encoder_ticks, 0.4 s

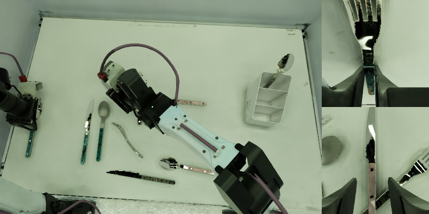R joints 48 128 97 -10 -5 -5, 385 137 80, 44 62 -65, 82 -58 1, 41. L joints 27 115 76 -54 -2 27, 272 473 16, -7 0 -100, 1 -100 -1, 12. Camera 157 -4 749, 28 2 -96, 6 -100 -1
2590,3499,3149,1938,1995,1989,41,2356,3361,2911,1436,2020,2352,12

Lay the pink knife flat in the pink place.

2592,3534,3145,1976,1997,1990,36,2359,3362,2902,1438,2018,2354,0
